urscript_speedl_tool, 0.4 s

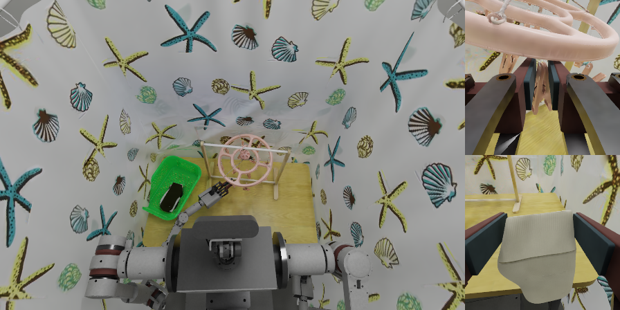R 347 1280 175, 15 25 96, 99 0 -16, 64. L 1 1205 535, 78 4 62, 62 -21 -76, 12. Camera 1450, 1 86 51, 100 -1 0

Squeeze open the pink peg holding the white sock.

speedl(in_tool([-0.125, 0.000, 0.050, -0.03, -0.60, 0.02]), a=5) # right
rq_move(62) # right
speedl(in_tool([0.000, 0.000, 0.000, 0.00, 0.00, 0.00]), a=5) # left
rq_move(255) # left
